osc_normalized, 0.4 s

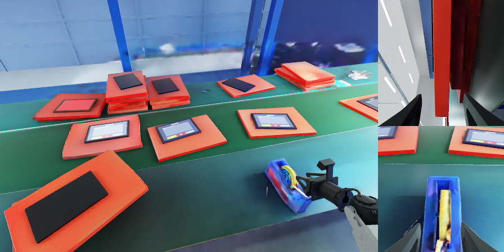R 595 -375 154, 87 23 -44, 26 -97 0, 44. L 316 455 66, 82 57 0, -1 1 -100, 45. Base. Camera 154 57 750, 79 1 -62, 0 -100 -1

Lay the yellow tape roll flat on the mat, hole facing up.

[0.009, -0.053, 0.008, -0.011, 0.020, -0.003, -0.02, 0.000, 0.000, 0.000, 0.000, 0.000, 0.000, -0.01, 0.000, 0.000, 0.000]
